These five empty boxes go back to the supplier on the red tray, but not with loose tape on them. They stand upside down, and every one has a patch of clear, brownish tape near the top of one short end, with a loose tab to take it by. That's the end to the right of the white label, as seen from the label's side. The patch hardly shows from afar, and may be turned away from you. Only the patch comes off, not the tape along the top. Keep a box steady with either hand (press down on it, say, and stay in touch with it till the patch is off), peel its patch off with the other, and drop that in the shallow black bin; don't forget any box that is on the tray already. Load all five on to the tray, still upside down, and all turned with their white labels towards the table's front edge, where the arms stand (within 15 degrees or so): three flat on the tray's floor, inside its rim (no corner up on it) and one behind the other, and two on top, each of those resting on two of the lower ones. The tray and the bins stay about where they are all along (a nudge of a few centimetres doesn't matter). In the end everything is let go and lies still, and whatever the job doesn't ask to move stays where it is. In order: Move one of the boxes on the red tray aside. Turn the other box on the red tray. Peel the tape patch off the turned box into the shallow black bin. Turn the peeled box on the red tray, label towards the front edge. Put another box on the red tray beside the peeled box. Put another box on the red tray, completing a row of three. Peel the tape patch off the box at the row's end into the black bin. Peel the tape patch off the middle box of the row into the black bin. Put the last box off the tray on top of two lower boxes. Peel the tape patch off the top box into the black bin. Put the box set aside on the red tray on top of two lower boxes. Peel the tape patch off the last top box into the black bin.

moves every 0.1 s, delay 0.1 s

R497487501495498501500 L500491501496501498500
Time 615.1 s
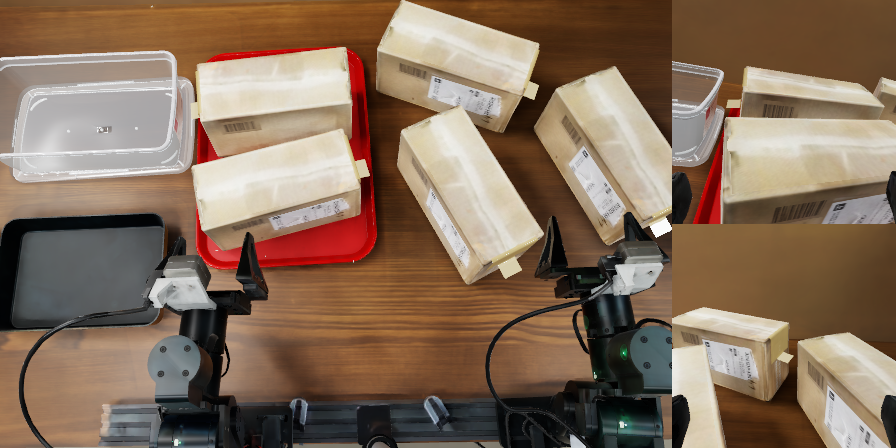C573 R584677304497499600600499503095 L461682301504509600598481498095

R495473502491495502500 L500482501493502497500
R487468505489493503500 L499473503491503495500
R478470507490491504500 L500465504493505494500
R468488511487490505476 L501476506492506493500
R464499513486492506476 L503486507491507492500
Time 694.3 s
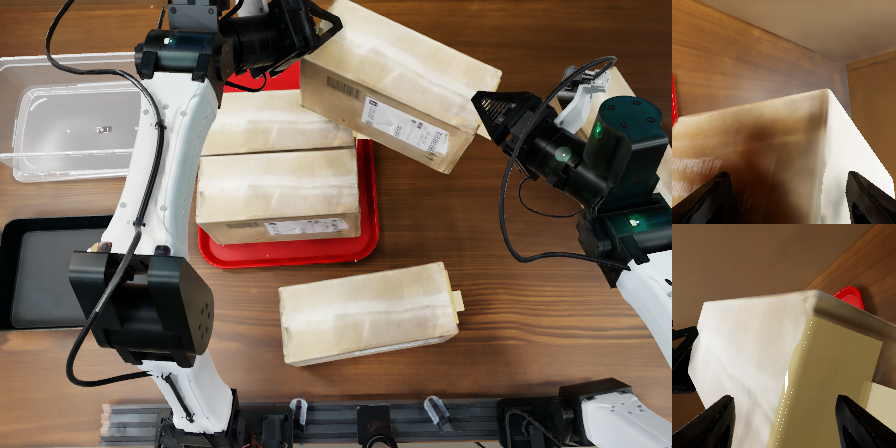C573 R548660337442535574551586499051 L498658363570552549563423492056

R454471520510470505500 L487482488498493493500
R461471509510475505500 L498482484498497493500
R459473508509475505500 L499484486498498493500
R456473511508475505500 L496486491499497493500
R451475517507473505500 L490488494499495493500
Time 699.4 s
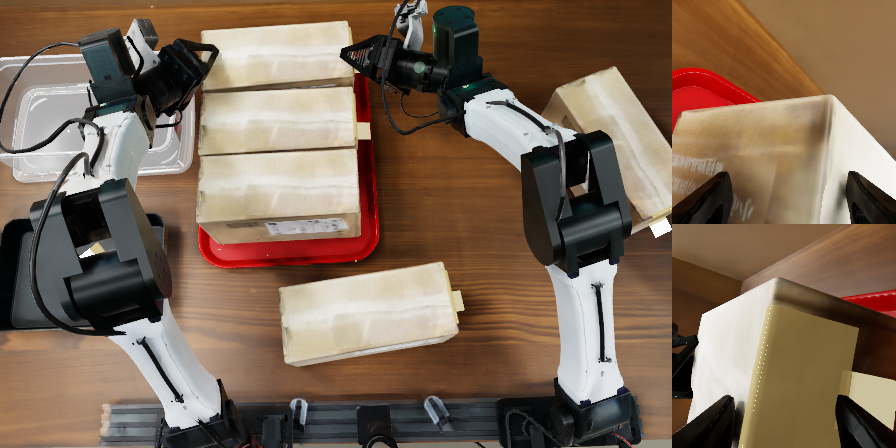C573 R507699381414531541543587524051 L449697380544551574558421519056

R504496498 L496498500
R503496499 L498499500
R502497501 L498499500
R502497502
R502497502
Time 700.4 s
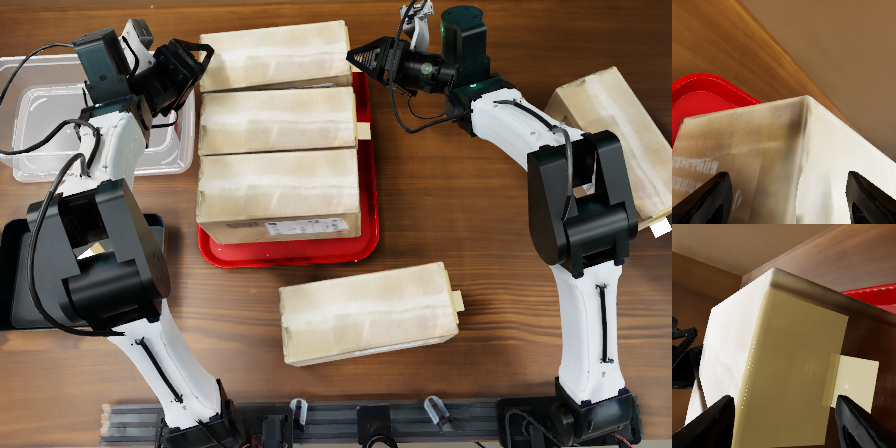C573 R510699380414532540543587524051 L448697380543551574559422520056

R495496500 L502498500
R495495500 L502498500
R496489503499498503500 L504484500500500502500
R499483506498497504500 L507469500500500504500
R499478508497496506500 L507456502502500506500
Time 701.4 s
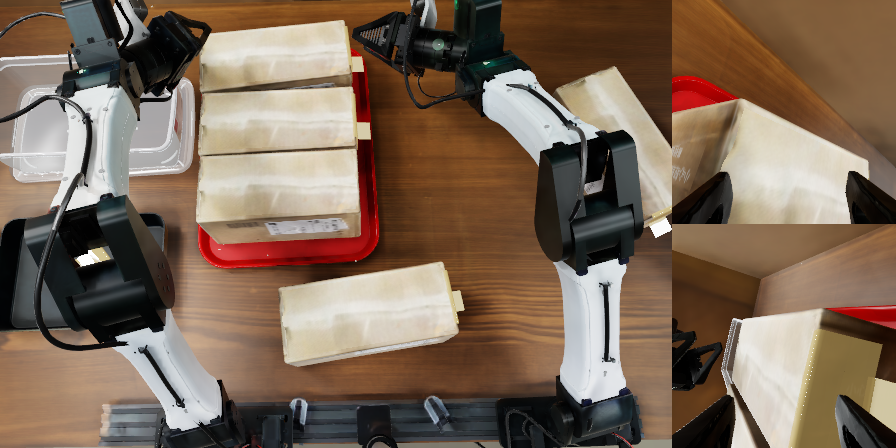C573 R512689384411527536537590523051 L450683380540558571563427525046

R507517502487493507500 L540490503498502506465
R508519502488492508500 L542495505498502506483
R509521503488492508500 L540501504496501507500
R510524503487491509500 L542505505495500507500
R508523501488493507500 L533508506496500505500
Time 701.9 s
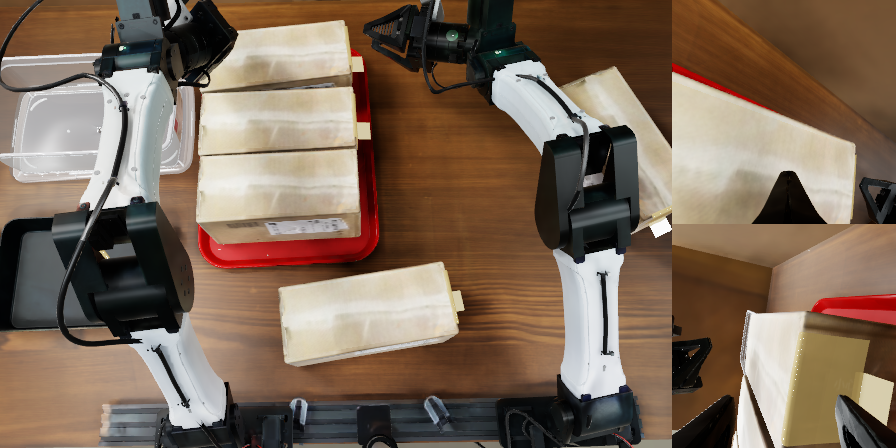C573 R516691386407523528528595516051 L465680381537565567571434525000

R507528500488493507483 L533517506495499505500
R505532499488492507483 L534523505493499506500
R505536500488492508492 L539525505492499506500
R505532499490493506500 L532519504494499504500
R504530498490494506500 L527516504495499504500
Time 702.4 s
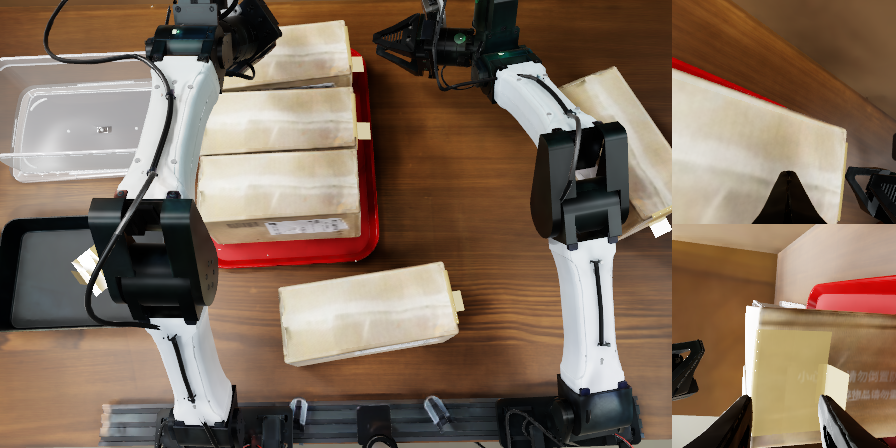C573 R519699387404519520521598508034 L480683382534571562576441526000

R503525498492495505500 L522514504495498504500
R502524498492495505500 L522513505496499503500
R497522498493496504500 L519516503497499502500
R494518498494497503500 L512518501497499501500
R491515497495497502500 L507518501497499500500
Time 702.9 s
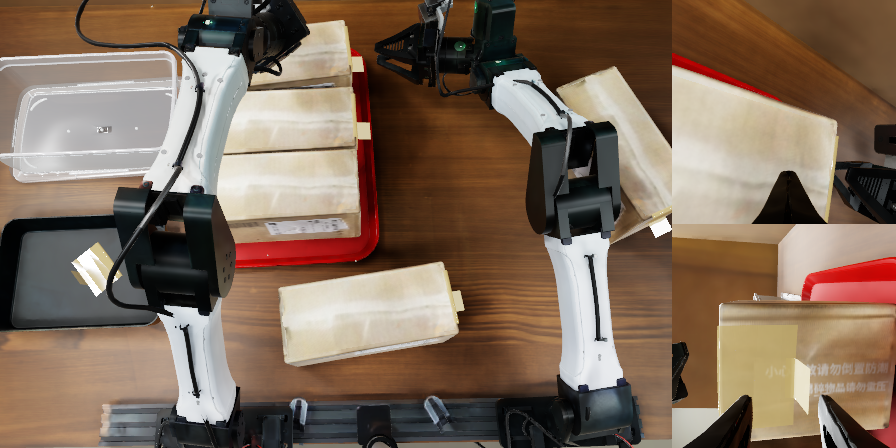C573 R519704386403516516517599503034 L487684383531574560579445527000

R489513497496497502500 L506519501497499500500
R490514498496497502500 L506519500
R488515497496497501500 L506522500497499500500
R485517496495497501500 L507525499497499500500
R485517496496497501500 L507529497496499500500
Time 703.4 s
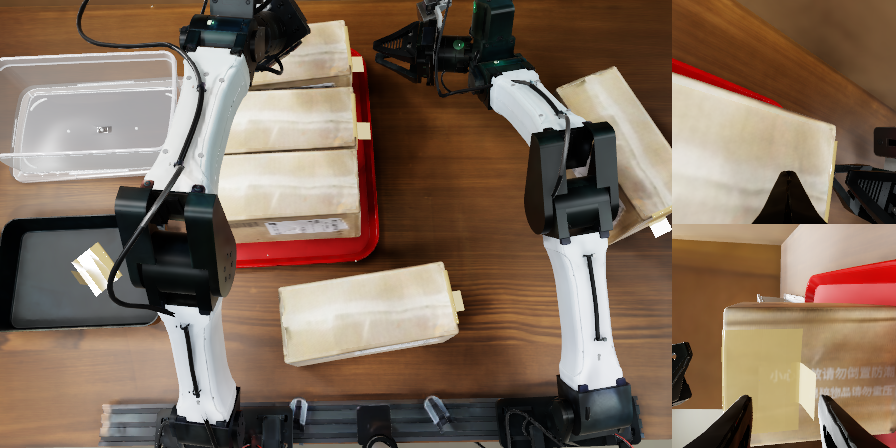C573 R518703387402515516516599503034 L486684384530573561579445527000

R488517497496498501500 L506528495494499500500
R492517498496499501500 L507523495495500500500
R495518499495499500500 L507521496495500500500
R495520498494499500500 L507521496495500500500
R495520498495499500500 L507521496495500500500
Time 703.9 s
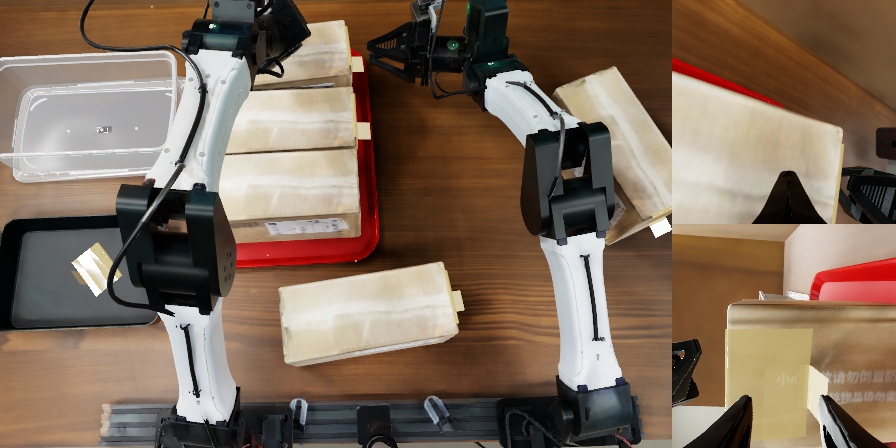C573 R516703386402514515515599504034 L486686384530573561579445527000

R495519499495499500500 L507519496496500500500
R496516499496499500500 L505514497497500500500
R496509499 L503506499
R498501499
R499497500
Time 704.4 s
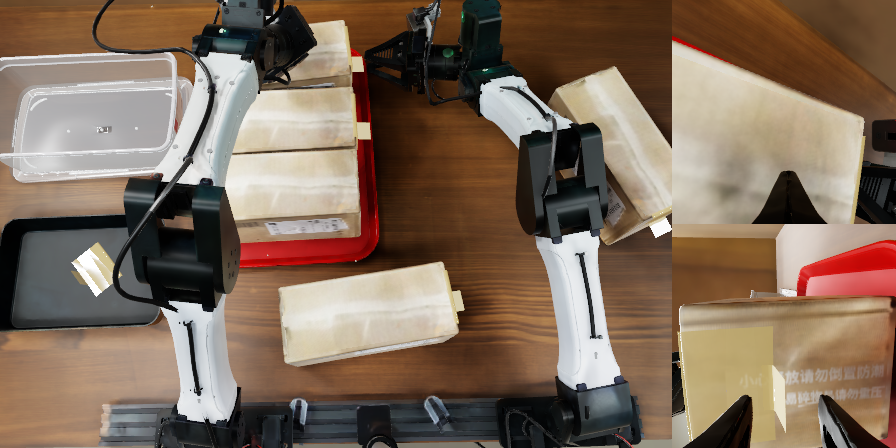C573 R515709386402515514515599499034 L488692383530576558579446530000

R500497500
R500498500
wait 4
R495500498 L502505500
R490500496 L504511501
R486500496 L503516498497499500500
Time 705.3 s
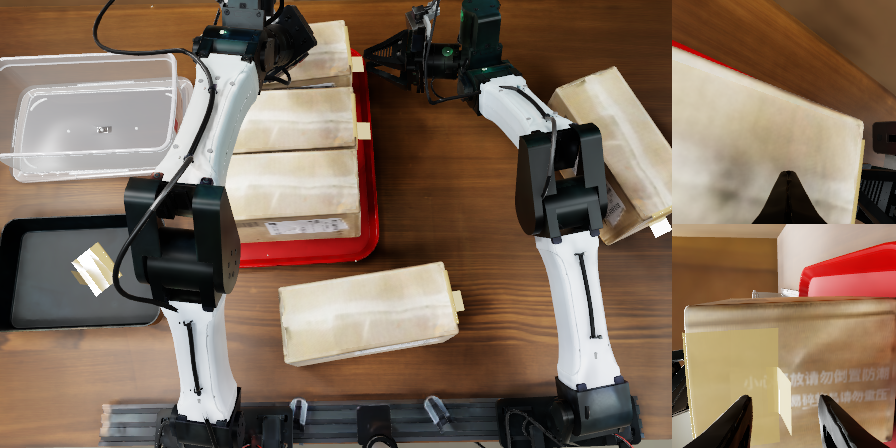C573 R514708386402514514515599500034 L488692383530575559579446529000

R485502496 L501518495495499501500
R490503498499500499490 L500515496496499501500
R495504500499501499490 L499512497497499501500
R500503502499502499471 L499510497497500501500
R500504502499502499475 L499510497497500501500
